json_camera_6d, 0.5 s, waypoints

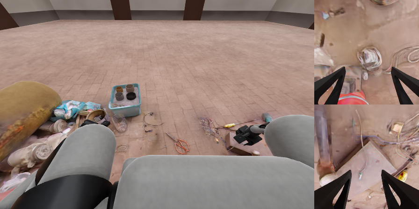R 551 234 659, 1 70 71, -36 -66 65, 55. L -360 252 694, 2 60 80, 98 16 -14, 83. Base. Camera 751, 0 -70 -71
{"right": {"position": [0.551, 0.234, 0.659], "rotation": [-0.931, 0.266, -0.250, -0.365, -0.664, 0.653], "gripper": 0.055}, "left": {"position": [-0.360, 0.252, 0.694], "rotation": [0.213, -0.787, 0.579, 0.977, 0.158, -0.144], "gripper": 0.083}, "base": [0.000, 0.000, 0.000]}

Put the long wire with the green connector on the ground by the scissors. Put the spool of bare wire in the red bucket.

{"right": {"position": [0.550, 0.261, 0.679], "rotation": [-0.933, 0.258, -0.252, -0.360, -0.663, 0.656], "gripper": 0.033}, "left": {"position": [-0.360, 0.272, 0.715], "rotation": [0.216, -0.690, 0.691, 0.976, 0.161, -0.144], "gripper": 0.083}, "base": [0.000, 0.000, 0.000]}
